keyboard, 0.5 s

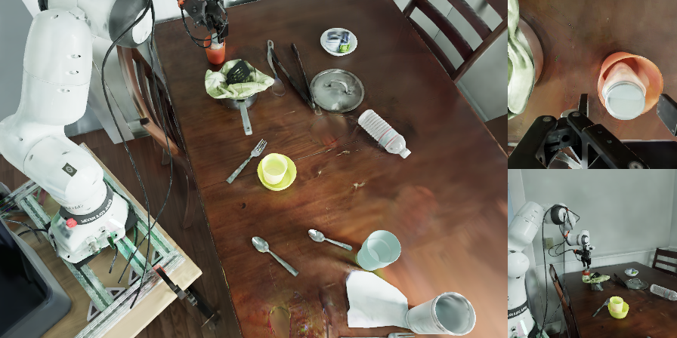R -128 958 989, -1 100 -3, -56 2 82, 70. Camera 1088, 0 90 44, 100 0 0

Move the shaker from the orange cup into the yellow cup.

> f11
